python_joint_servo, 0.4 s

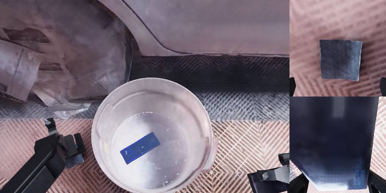R joints -60 59 102 -71 -17 47 27, 354 -474 185, 1 -20 -98, 100 4 0, 69. L joints 27 -14 -43 56 52 46 -54, 437 216 69, 10 5 -99, 42 -91 -1, 99. Camera 273 -62 896, 42 1 -91, 2 -100 0
right.servo_j([-1.047, 1.027, 1.787, -1.246, -0.290, 0.821, 0.474])
right.gripper.move(0.069)
left.servo_j([0.464, -0.252, -0.758, 0.973, 0.913, 0.807, -0.936])
left.gripper.move(0.099)

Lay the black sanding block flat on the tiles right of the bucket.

right.servo_j([-0.884, 0.779, 1.846, -0.840, -0.214, 0.711, 0.355])
right.gripper.move(0.051)
left.gripper.move(0.100)
